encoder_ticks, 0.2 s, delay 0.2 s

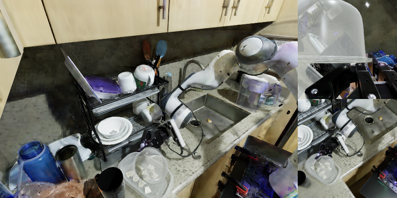R joints -33 58 40 -114 71 111 -30, 507 323 157, -5 99 14, 63 -8 78, 11. Camera 212 598 659, 57 -64 -52, -75 -66 -1
1677,2705,2503,748,2861,3311,1704,11

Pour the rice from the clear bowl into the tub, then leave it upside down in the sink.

1573,2642,2484,647,2899,3308,1760,0
